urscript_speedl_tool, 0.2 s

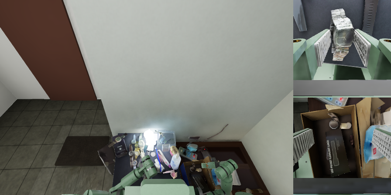R 505 1134 371, 1 96 29, 100 -1 -1, 85. L 10 1237 333, 0 100 -1, 99 0 10, 37. Camera 1280, 1 71 71, 100 -2 0

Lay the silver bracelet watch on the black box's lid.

speedl(in_tool([0.000, 0.000, 0.000, 0.00, 0.00, 0.00]), a=5) # right
rq_move(0) # right
speedl(in_tool([0.038, -0.024, -0.027, -0.03, -0.02, 0.09]), a=5) # left
rq_move(156) # left
